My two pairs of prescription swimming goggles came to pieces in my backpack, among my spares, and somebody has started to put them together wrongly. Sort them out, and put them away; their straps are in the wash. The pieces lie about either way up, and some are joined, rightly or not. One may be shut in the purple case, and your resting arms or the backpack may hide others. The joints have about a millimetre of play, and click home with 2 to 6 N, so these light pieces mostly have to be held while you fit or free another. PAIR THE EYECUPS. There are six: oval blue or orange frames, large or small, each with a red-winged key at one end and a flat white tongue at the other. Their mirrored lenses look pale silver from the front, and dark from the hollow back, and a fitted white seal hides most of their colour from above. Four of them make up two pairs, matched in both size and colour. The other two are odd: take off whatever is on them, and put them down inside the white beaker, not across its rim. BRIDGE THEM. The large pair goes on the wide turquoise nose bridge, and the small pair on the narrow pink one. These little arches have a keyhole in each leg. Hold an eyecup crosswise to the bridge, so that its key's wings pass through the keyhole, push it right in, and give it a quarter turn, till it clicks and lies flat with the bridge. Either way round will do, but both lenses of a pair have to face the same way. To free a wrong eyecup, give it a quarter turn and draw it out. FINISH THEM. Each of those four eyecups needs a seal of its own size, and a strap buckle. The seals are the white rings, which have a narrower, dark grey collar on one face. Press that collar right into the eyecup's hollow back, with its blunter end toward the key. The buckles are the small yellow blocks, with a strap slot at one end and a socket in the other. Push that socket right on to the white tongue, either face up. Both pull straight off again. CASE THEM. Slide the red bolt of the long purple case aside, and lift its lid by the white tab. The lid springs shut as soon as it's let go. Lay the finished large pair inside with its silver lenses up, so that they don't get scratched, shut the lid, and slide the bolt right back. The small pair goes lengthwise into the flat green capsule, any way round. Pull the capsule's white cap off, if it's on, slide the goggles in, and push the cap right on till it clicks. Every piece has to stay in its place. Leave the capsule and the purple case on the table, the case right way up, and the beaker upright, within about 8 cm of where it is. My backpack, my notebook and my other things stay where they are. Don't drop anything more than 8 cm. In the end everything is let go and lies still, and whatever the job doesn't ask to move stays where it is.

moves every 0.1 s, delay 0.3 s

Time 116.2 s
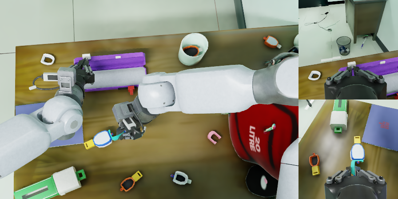C574 R474799311459590484463500593011e577684307 L449788366507562578600501491006e381701255

R492499559501514500490
R492499556501513500490
R494499541500509500490e485503502
R496499527500506501490e488501501
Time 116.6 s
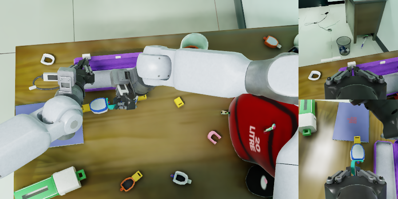C574 R470799335456590493483500598011e574687308 L449788366507562578600501491006e381701255

R500500512
R501500505
hold
hold
